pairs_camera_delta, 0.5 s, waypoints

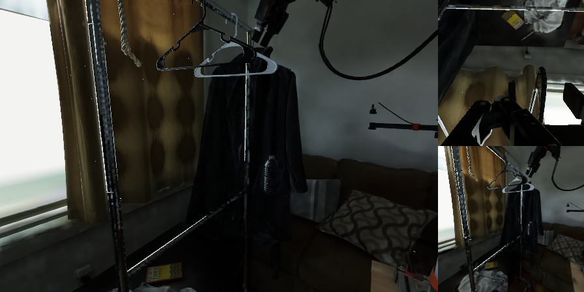R 116 -295 596, -41 80 45, -56 17 -81, 58. Camera 838, -1 -98 -19

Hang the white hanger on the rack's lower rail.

position x=+93 y=-29 z=+58 rotation rx=+0.9 ry=+0.8 rz=+2.8 grip=+4
